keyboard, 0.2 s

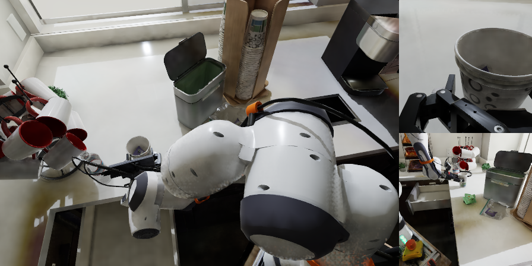R -236 716 432, -27 31 91, 96 0 28, 88. Camera 789, -1 81 59, 100 1 0

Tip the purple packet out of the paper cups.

-
